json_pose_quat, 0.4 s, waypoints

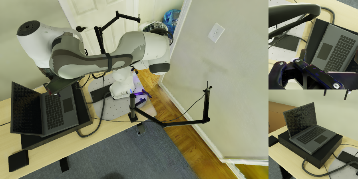R 347 138 404, 10 6 -99, 94 31 12, 84. Camera 169 540 1018, -18 -40 -90, -91 41 0
{"arm": {"position": [0.347, 0.138, 0.404], "rotation": [0.025, 0.585, 0.809, 0.055], "gripper": 0.084}}

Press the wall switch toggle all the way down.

{"arm": {"position": [0.293, 0.287, 0.410], "rotation": [0.020, 0.360, 0.919, 0.160]}}
